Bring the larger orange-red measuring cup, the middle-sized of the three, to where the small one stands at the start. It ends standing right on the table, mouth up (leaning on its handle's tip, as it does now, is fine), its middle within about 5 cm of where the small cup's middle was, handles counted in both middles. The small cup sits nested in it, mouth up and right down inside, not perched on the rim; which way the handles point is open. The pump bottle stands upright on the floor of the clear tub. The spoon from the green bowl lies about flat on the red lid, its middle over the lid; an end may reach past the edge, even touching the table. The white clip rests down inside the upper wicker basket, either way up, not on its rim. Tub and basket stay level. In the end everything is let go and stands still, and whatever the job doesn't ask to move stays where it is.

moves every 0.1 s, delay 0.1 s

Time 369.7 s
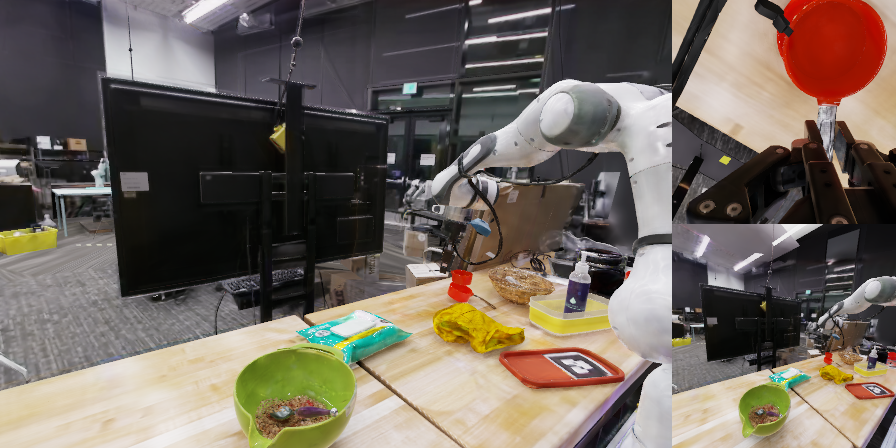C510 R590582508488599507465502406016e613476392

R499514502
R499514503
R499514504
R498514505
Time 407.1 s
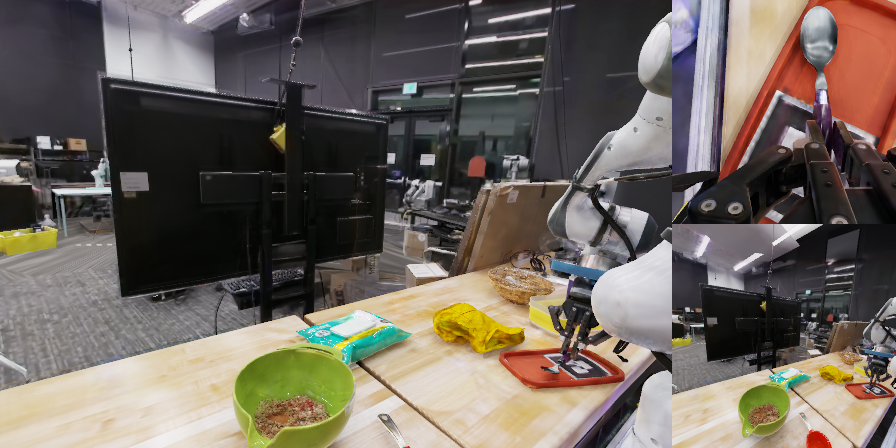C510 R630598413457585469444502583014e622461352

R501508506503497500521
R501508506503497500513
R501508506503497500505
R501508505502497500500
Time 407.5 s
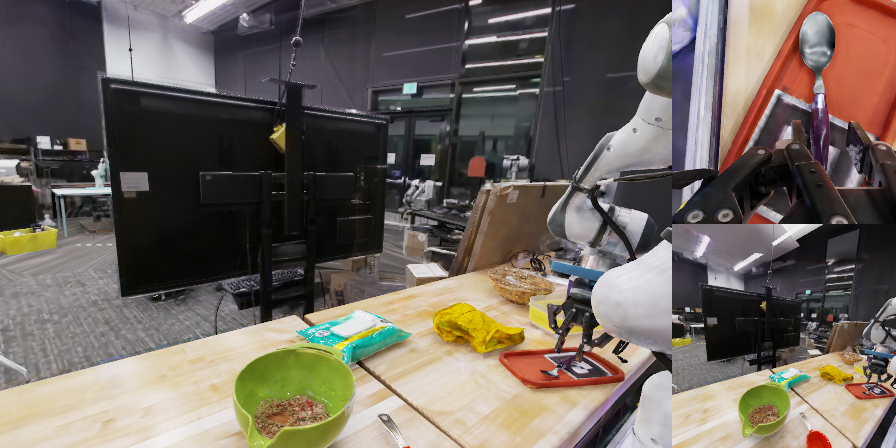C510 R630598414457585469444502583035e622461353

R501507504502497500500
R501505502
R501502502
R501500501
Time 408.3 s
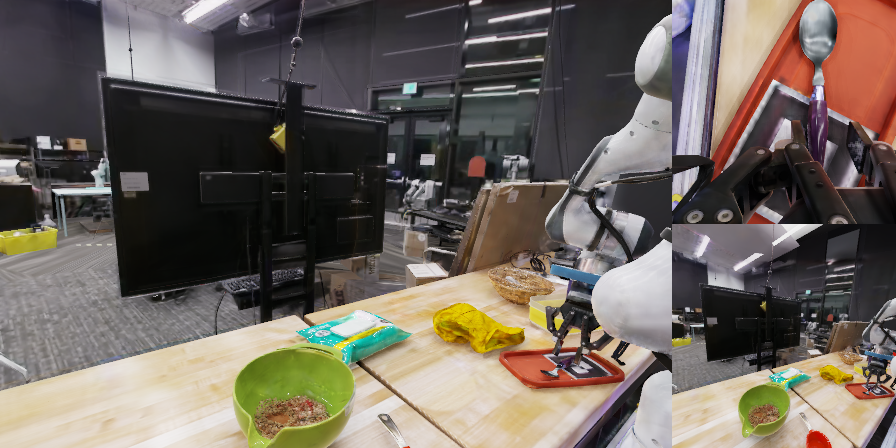C510 R630600415458586470442500581036e623461354

R500447500499500500540
R499435497499500500540
R501448495499501498540
R502465492498501497540
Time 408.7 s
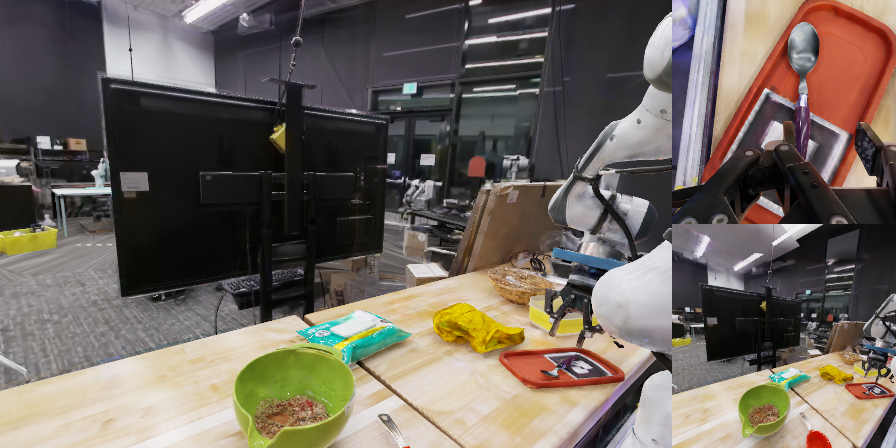C510 R629589417456585471441497581052e621460348

R503482489497501497532
R503491488495501497524
R503496488495501497515
R503496488495501497507
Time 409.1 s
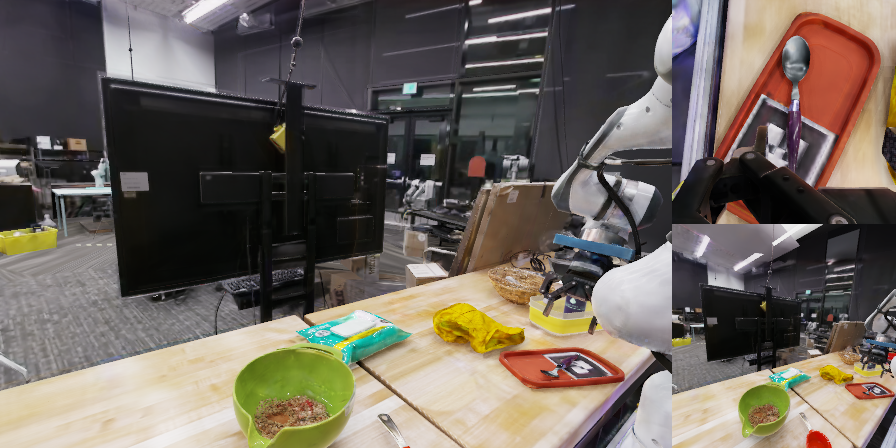C510 R629584418456586473441496581085e619460343

R503496491496501498500
R502496494
R502496497
R501497499
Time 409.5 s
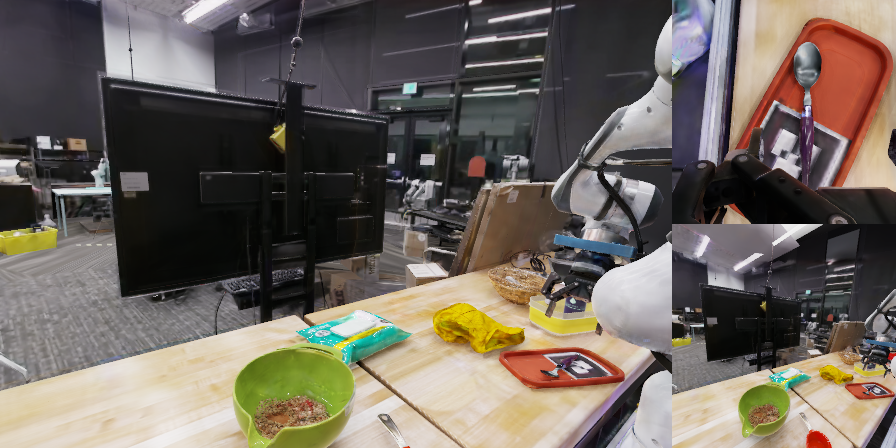C510 R630583415458585469442500581089e619460343

hold
hold
hold
hold
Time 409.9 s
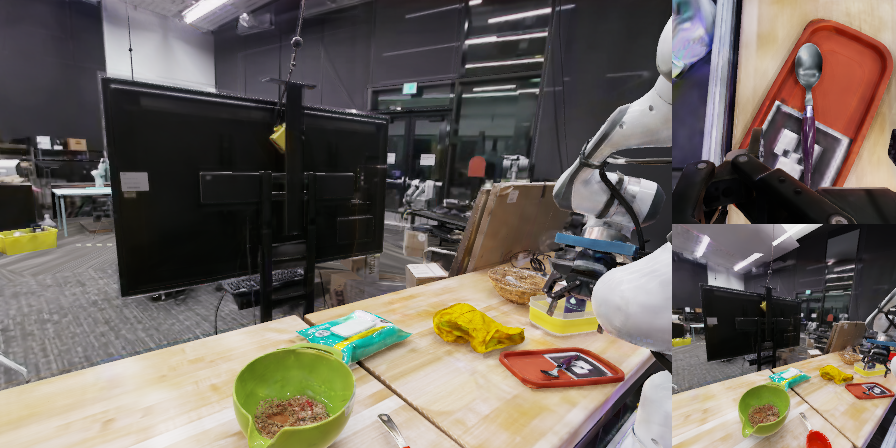C510 R630582415458585470442500581089e618460342

hold
hold
hold
hold
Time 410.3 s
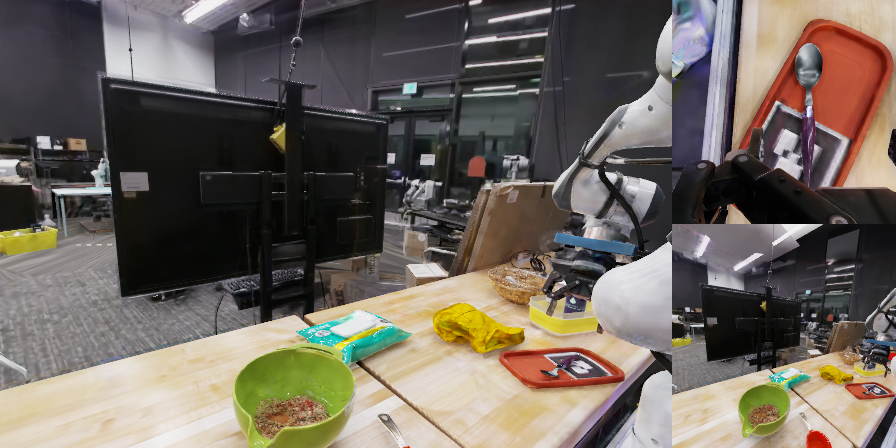C510 R630582415458586469442500581089e618460342

hold
hold
hold
hold
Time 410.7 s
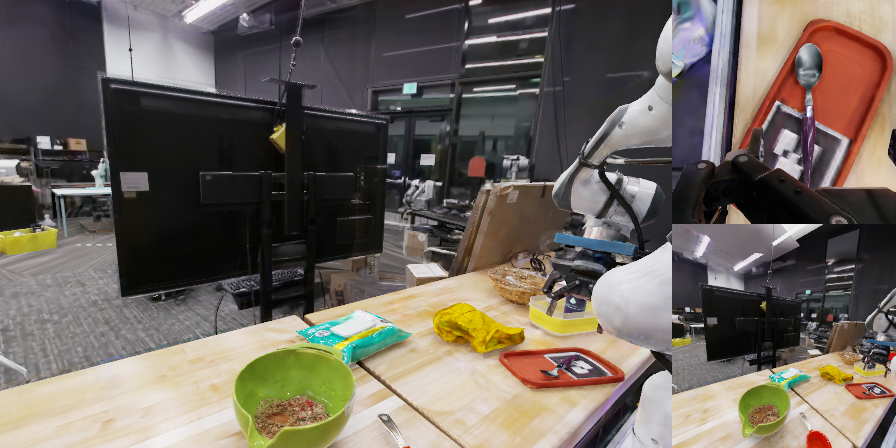C510 R630582415458586470442500581089e618460342

hold
hold
hold
hold
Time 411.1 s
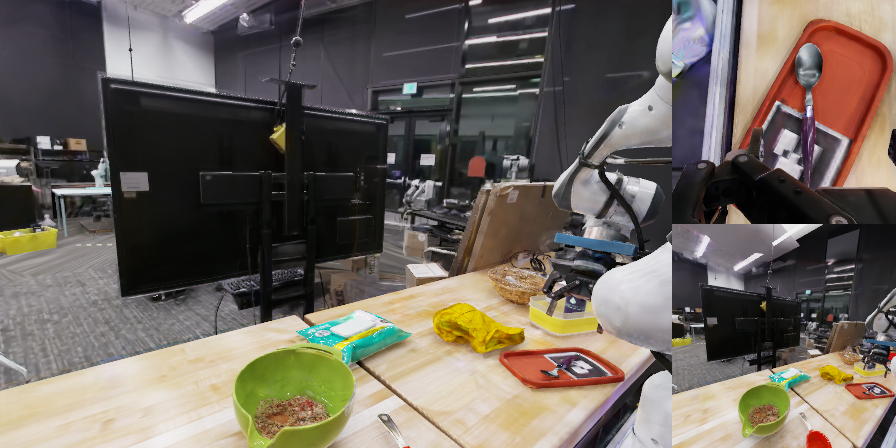C510 R630582415458586470442500581089e618460342

hold
hold
hold
hold
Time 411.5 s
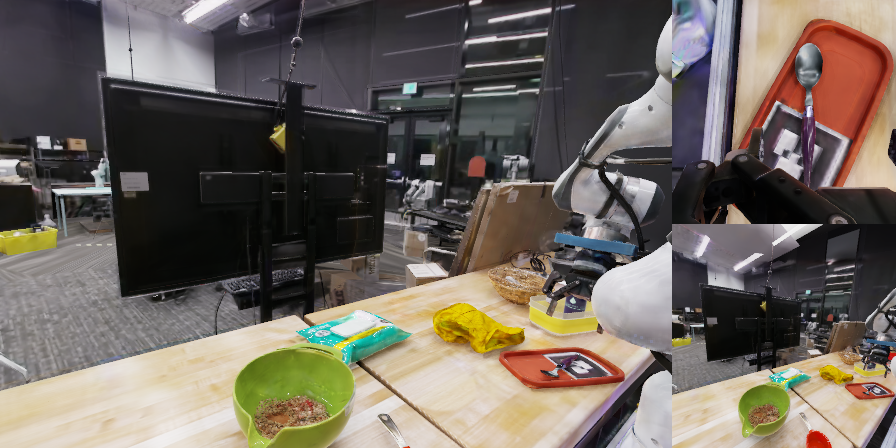C510 R630582415458586469442500581089e618460342

done
